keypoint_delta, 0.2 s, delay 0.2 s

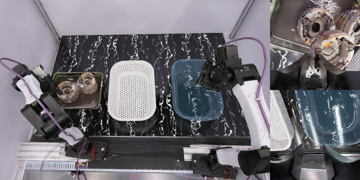R 253 720 408, -15 86 50, 92 30 -24, 41. L -428 845 450, 9 89 44, 83 -31 45, 26. Camera 973, -4 88 48, 100 4 0

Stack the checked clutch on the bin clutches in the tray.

R500500500496498501504501499 L485514520479508488522492512
